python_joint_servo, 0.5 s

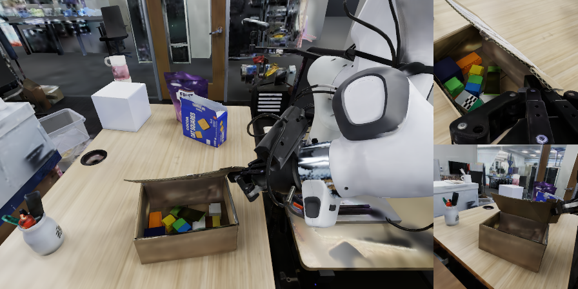R joints 21 -16 43 -151 -53 118 -49, 329 251 190, 68 -47 -56, -55 -83 4, 0. Camera 370 591 537, 0 -80 -60, -100 0 0
arm.servo_j([0.367, -0.281, 0.749, -2.627, -0.930, 2.061, -0.859])
arm.gripper.move(0.000)

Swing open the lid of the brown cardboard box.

arm.servo_j([0.424, -0.685, 0.478, -2.929, -0.924, 2.288, -1.085])
